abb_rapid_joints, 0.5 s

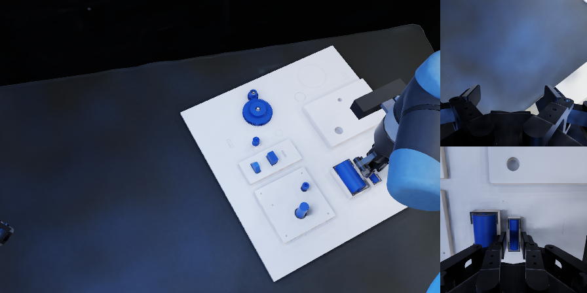R joints -214 -88 138 -140 -90 -49, 379 -342 45, 0 0 -100, 26 -97 0, 22. L joints -205 -116 115 -89 -91 19, 334 241 304, -1 -1 -100, -68 -73 1, 85. Camera 148 -1 748, 43 -9 -90, -21 -98 0
T_ROB_R: MoveAbsJ [-214.0,-88.1,138.1,-139.9,-89.8,-49.0], vmax, fine, tool0;
T_ROB_R: g_MoveTo 21.5;
T_ROB_L: MoveAbsJ [-204.6,-115.6,115.2,-89.3,-90.7,18.6], vmax, fine, tool0;
T_ROB_L: g_MoveTo 85.0;

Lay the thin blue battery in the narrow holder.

T_ROB_R: MoveAbsJ [-209.5,-90.9,134.5,-133.7,-89.8,-44.4], vmax, fine, tool0;
